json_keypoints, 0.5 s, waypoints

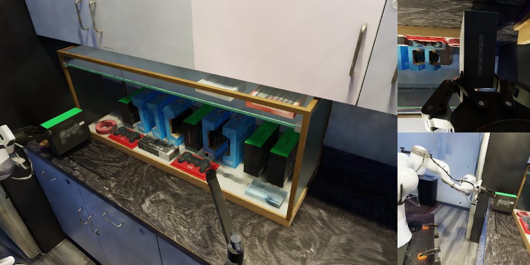R 731 189 162, 86 -47 -20, 48 88 -3, 62. Camera -252 -552 793, 83 8 -56, 6 -100 -6
{"arm": {"points": [628.1, 245.5, 185.3, 711.6, 152.7, 162.9, 750.8, 225.0, 160.3]}}

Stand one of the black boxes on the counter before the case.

{"arm": {"points": [627.4, 243.2, 164.4, 721.8, 168.9, 143.3, 742.0, 207.2, 143.2]}}
